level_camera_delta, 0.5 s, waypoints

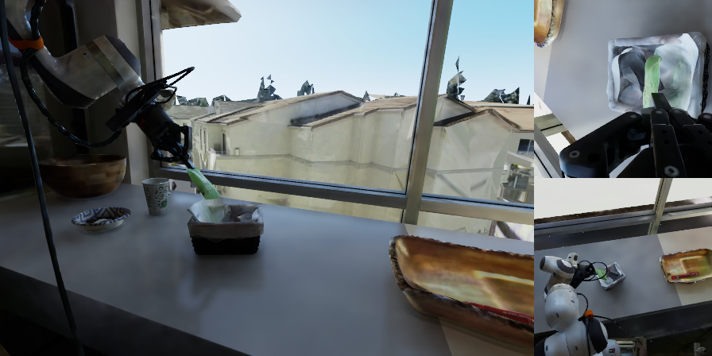R -192 122 653, 65 74 -17, -75 66 -3, 0. Camera 333, 1 22 97, 100 -2 0

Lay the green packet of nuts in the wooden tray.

R686505434498504498499
